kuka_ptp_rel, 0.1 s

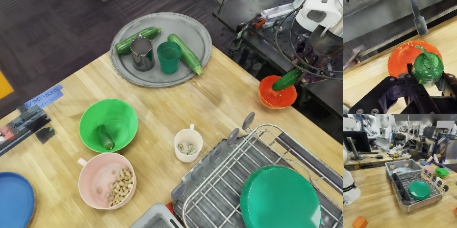R joints -32 -12 77 -175 57 172 11, 255 106 118, 7 -3 -100, 41 91 0, 32. Camera 746 182 626, -28 -35 -90, -78 62 0

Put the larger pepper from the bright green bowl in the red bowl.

PTP_REL {A1 -5.57, A2 0.66, A3 4.86, A4 0.40, A5 -3.98, A6 0.27, A7 3.20}
GRIP(0.4)
